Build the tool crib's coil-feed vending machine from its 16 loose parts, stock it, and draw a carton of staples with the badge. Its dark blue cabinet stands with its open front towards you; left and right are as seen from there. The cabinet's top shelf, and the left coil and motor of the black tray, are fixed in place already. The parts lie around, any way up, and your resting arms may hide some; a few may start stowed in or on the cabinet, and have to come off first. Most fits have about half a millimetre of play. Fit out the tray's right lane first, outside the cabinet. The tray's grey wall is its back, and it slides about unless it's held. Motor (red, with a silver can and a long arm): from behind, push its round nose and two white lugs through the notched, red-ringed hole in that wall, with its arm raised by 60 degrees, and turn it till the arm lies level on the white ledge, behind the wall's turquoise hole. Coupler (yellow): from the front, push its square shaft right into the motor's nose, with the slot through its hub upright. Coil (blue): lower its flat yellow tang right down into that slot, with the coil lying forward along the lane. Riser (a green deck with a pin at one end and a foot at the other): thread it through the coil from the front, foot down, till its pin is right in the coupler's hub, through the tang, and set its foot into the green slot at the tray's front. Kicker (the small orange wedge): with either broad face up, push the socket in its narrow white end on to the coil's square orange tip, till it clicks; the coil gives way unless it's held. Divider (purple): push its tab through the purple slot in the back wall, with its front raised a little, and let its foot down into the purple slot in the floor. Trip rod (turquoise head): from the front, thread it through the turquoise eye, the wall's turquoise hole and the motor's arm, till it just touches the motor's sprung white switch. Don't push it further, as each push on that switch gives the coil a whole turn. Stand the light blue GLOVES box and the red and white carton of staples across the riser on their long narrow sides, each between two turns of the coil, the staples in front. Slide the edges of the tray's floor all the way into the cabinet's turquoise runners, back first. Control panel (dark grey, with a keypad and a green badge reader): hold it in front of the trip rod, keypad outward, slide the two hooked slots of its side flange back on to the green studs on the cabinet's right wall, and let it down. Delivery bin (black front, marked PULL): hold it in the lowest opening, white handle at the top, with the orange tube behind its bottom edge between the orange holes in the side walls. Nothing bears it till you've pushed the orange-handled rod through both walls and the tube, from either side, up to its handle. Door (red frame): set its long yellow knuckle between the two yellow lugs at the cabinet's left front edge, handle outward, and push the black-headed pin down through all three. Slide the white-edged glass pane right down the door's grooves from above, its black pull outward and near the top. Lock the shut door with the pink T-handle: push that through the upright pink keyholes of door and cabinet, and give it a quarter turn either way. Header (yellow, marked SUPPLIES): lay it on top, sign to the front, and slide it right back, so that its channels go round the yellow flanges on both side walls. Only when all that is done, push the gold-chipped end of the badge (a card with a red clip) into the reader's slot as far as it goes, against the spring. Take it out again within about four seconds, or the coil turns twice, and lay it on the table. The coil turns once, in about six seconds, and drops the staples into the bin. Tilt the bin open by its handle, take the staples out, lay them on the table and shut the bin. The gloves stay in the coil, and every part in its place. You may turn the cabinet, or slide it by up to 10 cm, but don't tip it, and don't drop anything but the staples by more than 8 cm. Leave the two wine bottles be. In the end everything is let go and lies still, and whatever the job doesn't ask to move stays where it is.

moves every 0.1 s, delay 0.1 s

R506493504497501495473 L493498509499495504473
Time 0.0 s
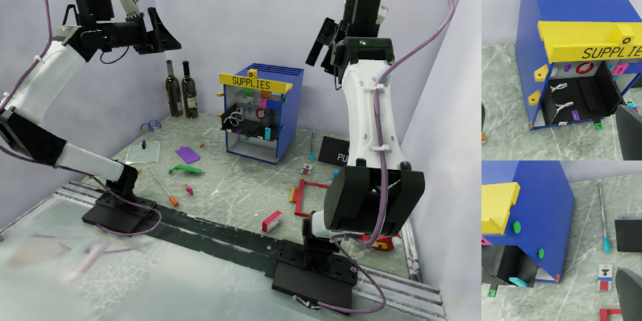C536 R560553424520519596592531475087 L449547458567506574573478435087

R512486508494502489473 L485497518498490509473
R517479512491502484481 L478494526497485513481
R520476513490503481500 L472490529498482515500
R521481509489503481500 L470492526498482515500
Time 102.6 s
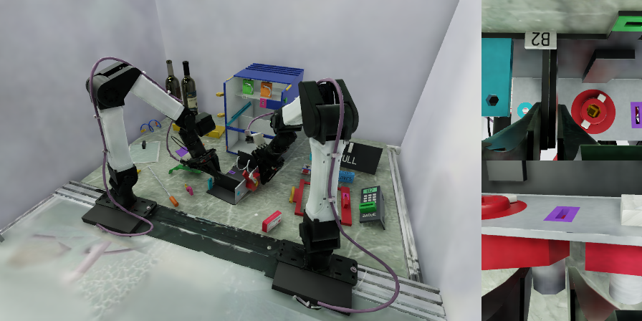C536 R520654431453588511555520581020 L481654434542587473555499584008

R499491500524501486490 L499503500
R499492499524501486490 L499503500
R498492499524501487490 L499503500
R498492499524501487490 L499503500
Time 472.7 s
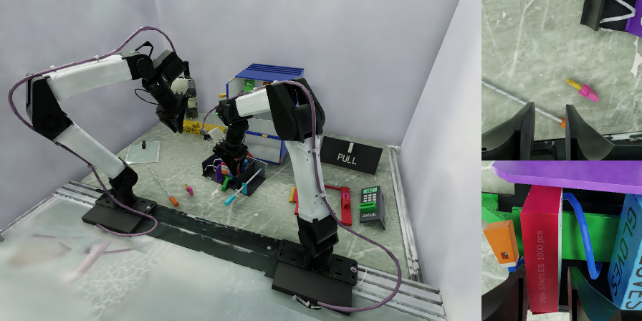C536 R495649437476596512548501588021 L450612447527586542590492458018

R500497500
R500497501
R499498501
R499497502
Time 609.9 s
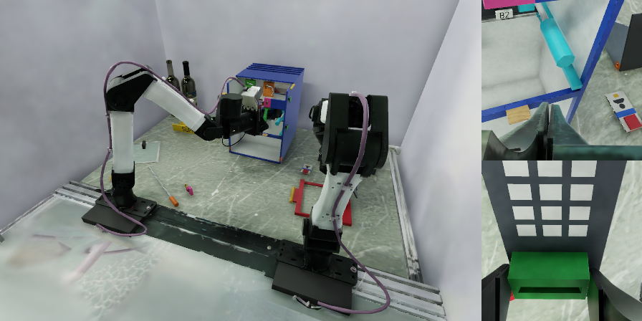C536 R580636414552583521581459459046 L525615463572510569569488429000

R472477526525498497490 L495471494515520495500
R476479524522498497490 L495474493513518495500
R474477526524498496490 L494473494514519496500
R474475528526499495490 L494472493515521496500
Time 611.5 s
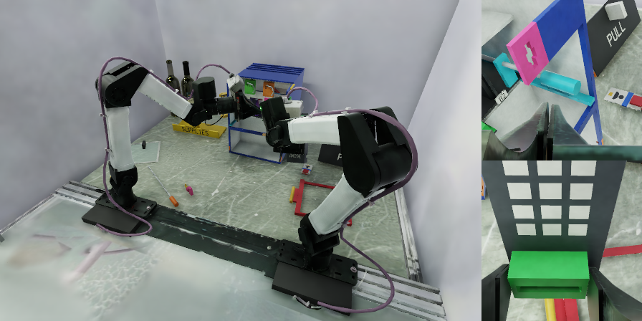C536 R545622437544544578590483459046 L519603468599493513514523404000

R476474523525499499490 L496480491514518497500
R472473525527498500490 L495484494514519498500
R473470525528498501490 L495492493512519500500
R474472522527498501490 L496495494511518501500
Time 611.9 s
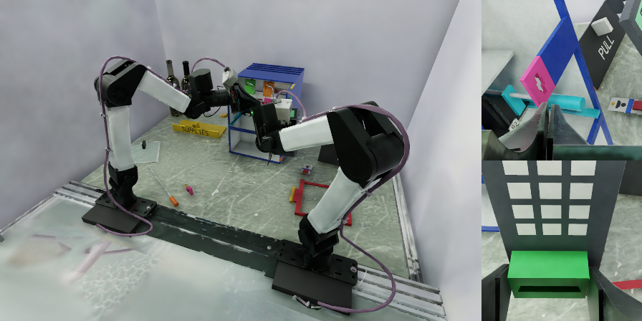C536 R538621443541528587591488460046 L517596469599490496500536407000

R475475520524498501490 L496497494507513501500
R479472517524499502490 L498501491504508502500
R481473515522499503490 L500505491501505502500
R484477511520498503490 L500505494499503502500
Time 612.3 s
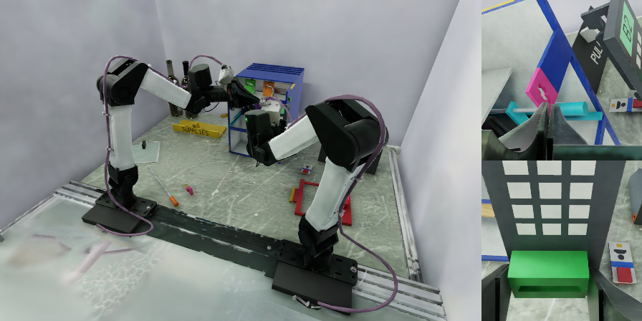C536 R531620449539514591592492462046 L516594468598490484490543410000

R490477510516499503490 L500504495
R495478509513500503490 L500503496
R498479508510500503490 L500503497
R500480509508500504490 L500503497
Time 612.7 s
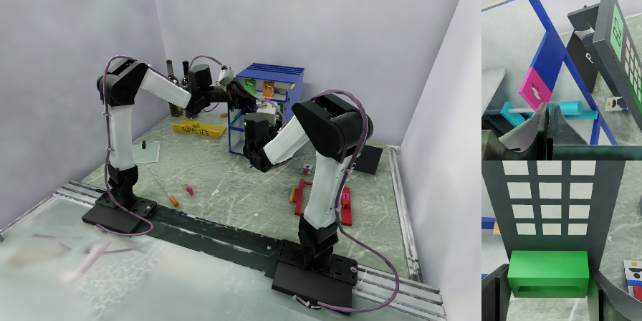C536 R528619452537505593593494463046 L516594468598491483488543411000

R500481510507499504490 L500502498
R500482511507499504490 L500501498
R497482510507499503490
R494481509507498504490
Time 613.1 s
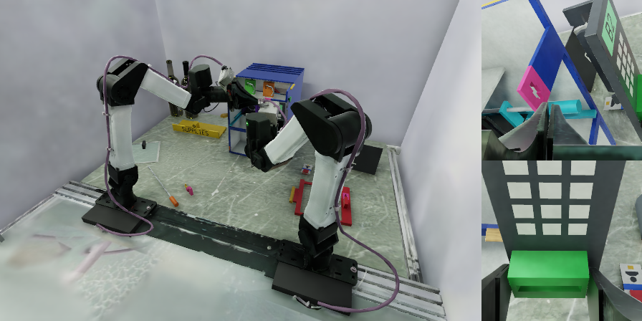C536 R530620453539505592592494461046 L516595468598491483488543410000

R493479508508498504490
R493477507508498504490
R493477507508498504490
R493478507508498504490
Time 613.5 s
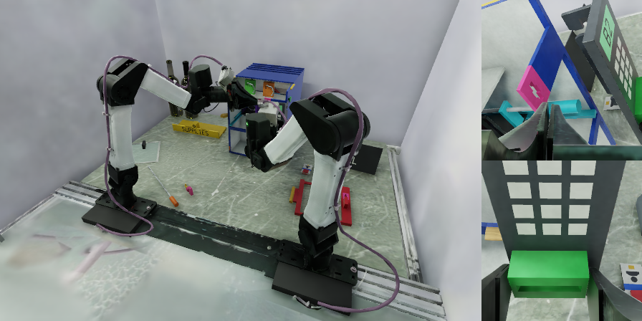C536 R530620454539505592592494462046 L516595468598491483488543410000

R494480506507498504490
R496486503505499503490
R498493500
R499496499
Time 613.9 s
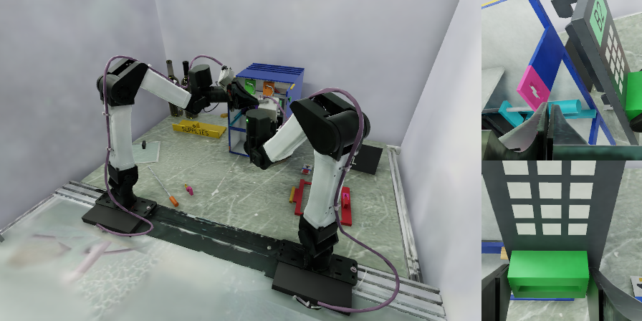C536 R529616456538501593593499462046 L516595468598491483488543410000

R500497499
R500498499
R500498499
R500498499
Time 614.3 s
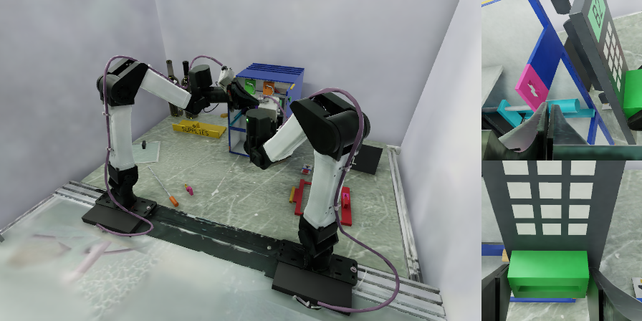C536 R529615456538501593593500462046 L516595467598491483488542410000

hold
hold
hold
R500502500
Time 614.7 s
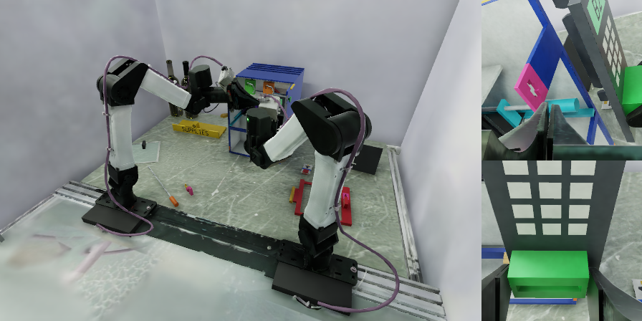C536 R529614456538500593593501462046 L516595467598492483488542410000

R500502500
R500502500
R500502500
R500502500
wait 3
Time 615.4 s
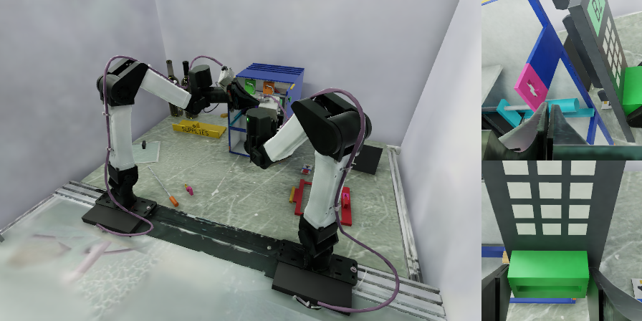C536 R529614456538500593593500462046 L516595467598492483488542410000

hold
R499501503
R498500505
R497500508
R497503509
R498507507
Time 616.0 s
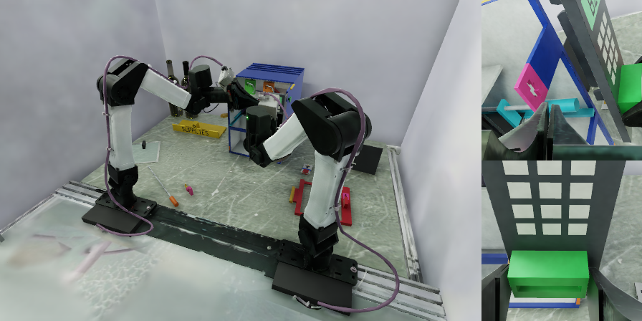C536 R528612457537499593593502463046 L516595467598492483488542410000

R499510505
R501509503
R501508502
R501508502
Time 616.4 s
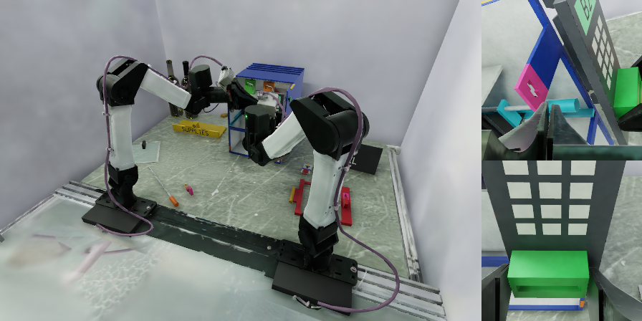C536 R527613458537499593593502463046 L516595467598491483488542410000

R501508502
R501507502
R500504502
R500501501
hold
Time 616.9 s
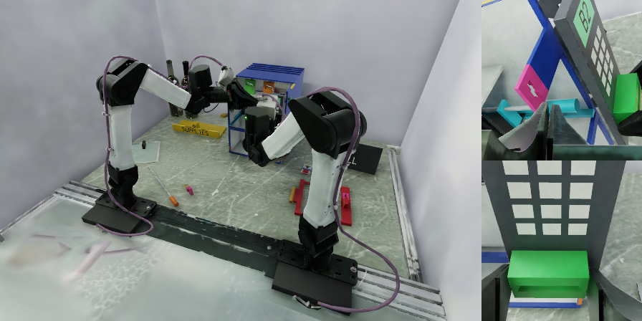C536 R528614458537501593593500463046 L516595467598491483488542410000

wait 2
R502500500501501500490
R503500500
R505500501501502500490
R506499501
R506498500
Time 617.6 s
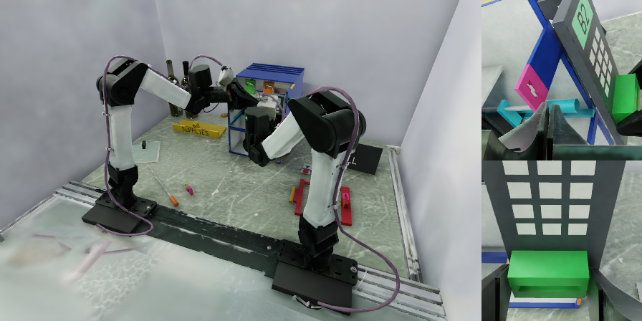C536 R528615458538501593593500462046 L516595467598491483488542410000

R507498500502502501490
R508498501502503501490
R510498501502503501490
R510497501502503501490
R509498500502503501490
R509497500502503501490
R509498500502503501490
R510497500502503501490
R509497500502503501490
R509497500502503501490
R510498500502503501490
R509497499501503500490
R509497498501503500490
R509497498501503500490
R510497498501503500490
R510497498501503500490
R509497498501503500490
R509497498501503500490
R509496498501503500490
R509497498501503500490
R510497498501503500490
R509496498500503500490
R509495497500503500490
R509495497500503500490
R509496497500503500490
R509495497500503500490
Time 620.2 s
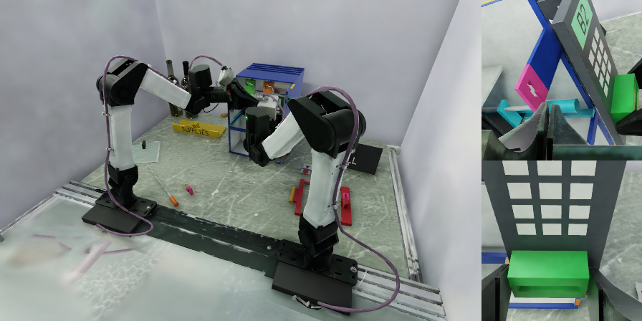C536 R529615459538501593593499462046 L516595467598491483488542410000

R509495497500503500490
R508495497
R506496498
R504496498
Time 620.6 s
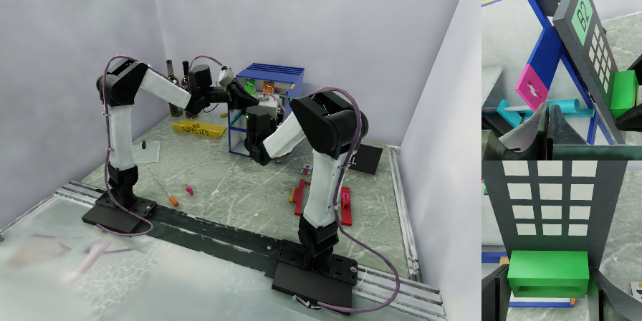C536 R530615458539502592592498461046 L516595467598491483488542410000

R501497498
R497497498
R496498498
R497499499
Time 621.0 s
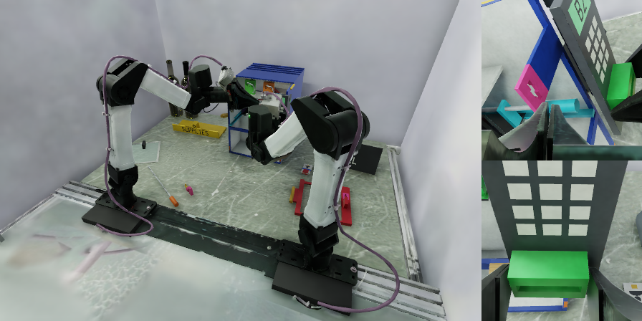C536 R532614458541502591591499459046 L516595467598491483488542410000

R497500499
R497500500
R497500500
R497500500
R497501500
